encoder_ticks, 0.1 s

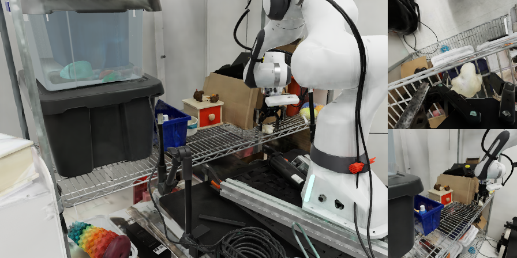R joints -25 52 -7 -95 8 150 -18, 582 -350 20, 3 -3 -100, 31 95 -2, 77. Camera -428 650 569, 80 -48 -37, -52 -85 -1
1767,2645,1973,971,2140,3756,1846,77

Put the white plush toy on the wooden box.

1763,2664,1977,988,2141,3775,1840,76
